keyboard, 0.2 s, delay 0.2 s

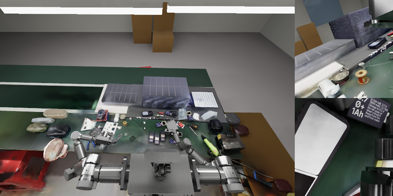R 241 1229 546, 11 99 4, -29 7 -95, 39, tips -58 -64 138, -72 -122 139, -38 -117 124, -5 -90 64. L -361 1101 452, 2 35 94, 100 -1 -1, 129, tips -62 47 147, -95 192 126, -74 219 119, -11 105 32. Camera 1220, 0 78 62, 100 1 0

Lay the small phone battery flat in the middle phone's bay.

R> r7 x2
